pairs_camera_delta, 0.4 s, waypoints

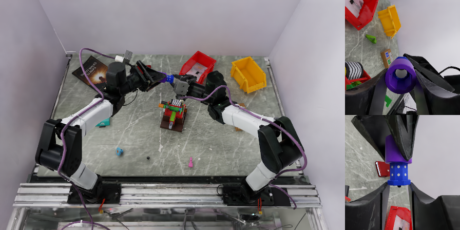R 5 -140 919, -89 -37 27, 26 -89 -37, 32. L -48 -149 905, 72 -49 49, 37 -32 -87, 40. Camera 953, 3 -52 -85

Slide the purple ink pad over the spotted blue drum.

R: position x=+0 y=+0 z=+0 grip=-32 | L: position x=+13 y=+2 z=+6 rotation rx=+0.1 ry=-0.1 rz=-0.3 grip=-40
